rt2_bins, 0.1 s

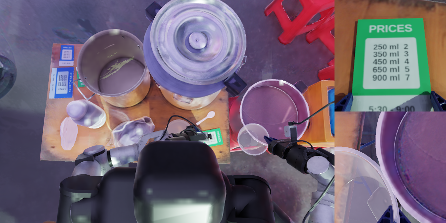R 200 -446 112, 54 33 -78, 12 -94 -32, 3. L 195 -178 13, 13 -70 -70, -98 -18 0, 79. Camera 126 -6 1151, 18 0 -98, 0 -100 0

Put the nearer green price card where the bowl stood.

0 128 128 128 128 128 128 255 128 128 128 128 128 128 72
